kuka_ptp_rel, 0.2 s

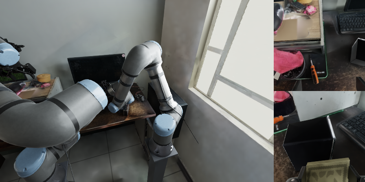R joints -50 -117 -129 28 112 -12, 492 45 117, 33 75 -57, 90 -44 -6, 68. L joints -45 -54 -110 -86 71 42, 377 381 426, 47 1 -88, -2 -100 -2, 87. Camera -422 -21 760, 80 -26 -55, -31 -95 0

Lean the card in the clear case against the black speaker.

R: PTP_REL {A1 -0.05, A2 -0.16, A3 0.04, A4 0.26, A5 0.19, A6 -0.15}
R: GRIP(27.9)
